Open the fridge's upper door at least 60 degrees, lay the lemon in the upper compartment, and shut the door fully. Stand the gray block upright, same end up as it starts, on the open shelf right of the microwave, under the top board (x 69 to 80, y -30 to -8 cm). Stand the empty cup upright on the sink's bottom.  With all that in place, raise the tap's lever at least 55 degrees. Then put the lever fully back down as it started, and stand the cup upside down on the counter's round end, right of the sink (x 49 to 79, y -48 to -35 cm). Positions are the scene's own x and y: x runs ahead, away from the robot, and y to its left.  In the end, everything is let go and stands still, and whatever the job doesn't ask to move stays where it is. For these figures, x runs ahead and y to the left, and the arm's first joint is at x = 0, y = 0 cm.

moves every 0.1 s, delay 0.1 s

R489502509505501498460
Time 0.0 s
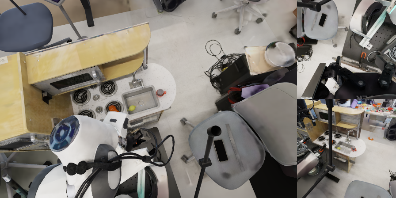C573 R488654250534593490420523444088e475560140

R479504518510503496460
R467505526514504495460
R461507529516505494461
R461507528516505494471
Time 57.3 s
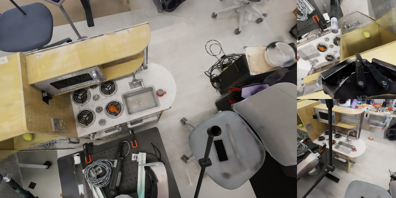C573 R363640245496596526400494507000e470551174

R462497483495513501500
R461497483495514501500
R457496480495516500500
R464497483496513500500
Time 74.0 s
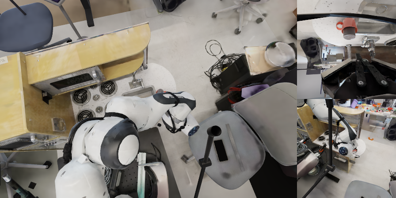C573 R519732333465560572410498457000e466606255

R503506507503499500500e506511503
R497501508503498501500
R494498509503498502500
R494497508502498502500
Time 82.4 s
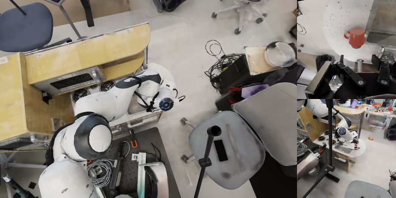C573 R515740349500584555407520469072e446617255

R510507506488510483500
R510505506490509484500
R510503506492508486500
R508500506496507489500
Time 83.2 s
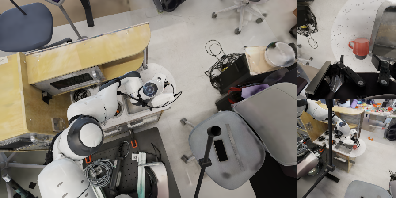C573 R518744350522590537410533471072e439627254

R503493505502504497500
R501495504502503498500
R500498503
hold
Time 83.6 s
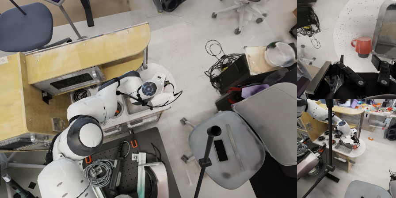C573 R519742351524589538410536474072e439628254

hold
hold
hold
hold
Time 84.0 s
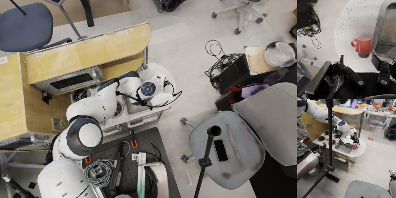C573 R519743351525589538410536475072e439629254

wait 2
R498512501495500498500
R497524501491501496500
R496534502489501495500
R496539502489501496500
R498538501491501496500
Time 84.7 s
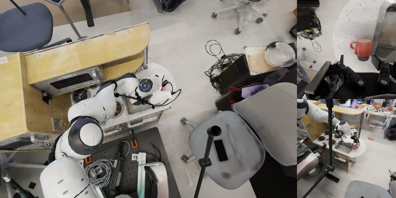C573 R518747352529590532411538473072e438633254

R500532501492501497500e509528501
R501525502494501499500e512518503
R501519502496501501500
R501515503498501502500
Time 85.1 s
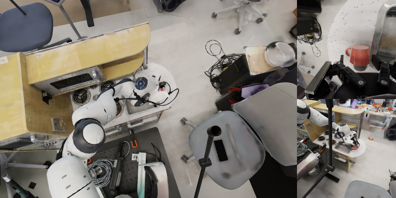C573 R518756351535590525414541471072e439642253

R501514502498500503500
R500514501498500503500e516500505
R499515501498500503500e517498506
R499514501499501503500
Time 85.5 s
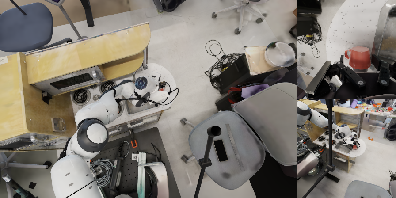C573 R518760352535591523414541470072e441645253

R499508502500501503500
R499504502
R499502502
R498502502
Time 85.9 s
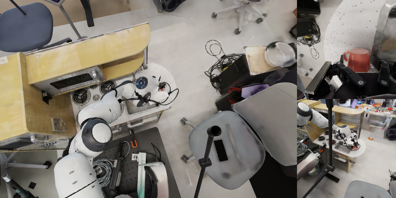C573 R518762352535591522414541470072e443645254

R499502501
hold
hold
hold
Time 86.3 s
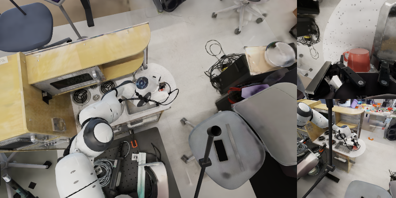C573 R518763352534591523413540471072e444645254

R498498500
R497498499
R497498499
R498498499
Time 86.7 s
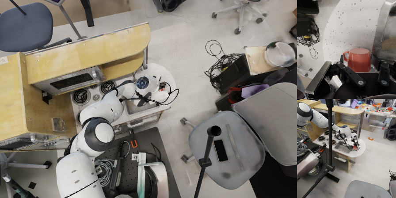C573 R518763353533591523413539471072e445645255

R500499498
R501499497
R501500497
R501500497
R501500497
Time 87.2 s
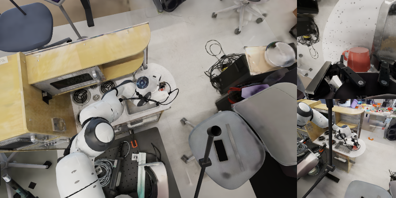C573 R518763353533592523412539471072e445645255

R500500498
hold
hold
hold
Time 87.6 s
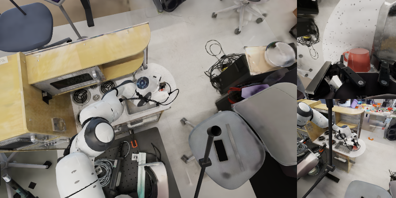C573 R518763352533592523412539471072e445645255

R499499500500499500470
R500499500500500500470
R500500500500500500472
R500500500500500500482
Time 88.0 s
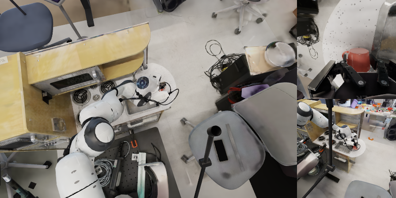C573 R518762352533592523413539471060e445644255

R500500500500500500487
R500500500500500500487
R500500500500500500487
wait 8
R500494499
R500488499
R500479497503501502490
R500471497505502504490
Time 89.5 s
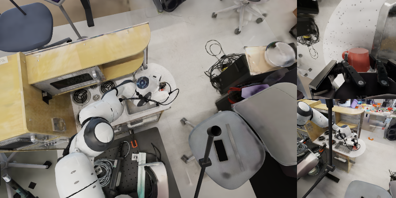C573 R518761352533592523413539471055e444643255

R501469495509503507490e508454505
R500470494512503510490e518447506
R500474492516503514490
R502475492519504516490
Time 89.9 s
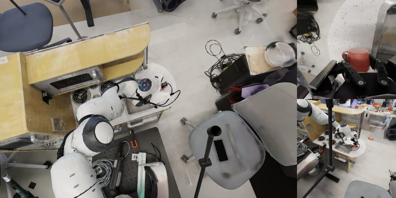C573 R518754351529591530410536475055e446634256

R504476493521504517490
R506478494520503515490
R506481497517502511490
R506485496518500510490
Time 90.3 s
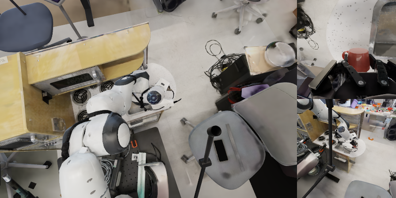C573 R519750349516587547404526485055e457621257

R503490495519498512490
R504493492522496512490
R510492489523496512490
R514491487524494512490
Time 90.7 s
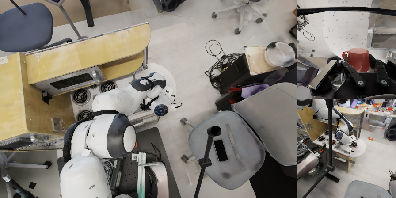C573 R518748348506579561402517487055e462615257

R515490486525493511490
R516490486525492511490e527502500
R516491485524491510490e529510501
R516494485523490509490
